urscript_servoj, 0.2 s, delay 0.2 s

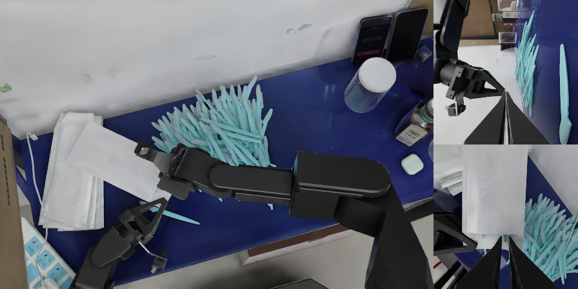R joints -62 6 81 -76 -63 -17 66, 492 103 104, 24 29 -93, 78 -63 0, 12. L joints 23 -42 -56 81 -43 24 28, 435 137 88, 49 -87 0, 0 0 -100, 1. Camera 219 74 1221, 27 -7 -96, -25 -97 0
servoj([-1.0890, 0.1035, 1.4183, -1.3193, -1.0940, -0.3032, 1.1550]) # right
rq_move(225) # right
servoj([0.4041, -0.7390, -0.9826, 1.4118, -0.7455, 0.4129, 0.4833]) # left
rq_move(253) # left

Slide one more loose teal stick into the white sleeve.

servoj([-1.0877, 0.1047, 1.4141, -1.3318, -1.1006, -0.2983, 1.1537]) # right
rq_move(224) # right
rq_move(255) # left
